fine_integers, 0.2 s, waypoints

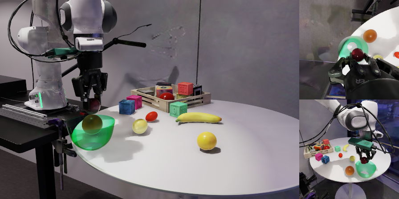R 546 -267 137, 1 -1 -100, -8 100 -1, 51. Camera 1177 -891 375, -54 81 -25, 83 55 0
54587,-26689,13678,-1245,31250,-166,5121

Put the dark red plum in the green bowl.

54926,-27378,13369,-1655,31393,15,1082
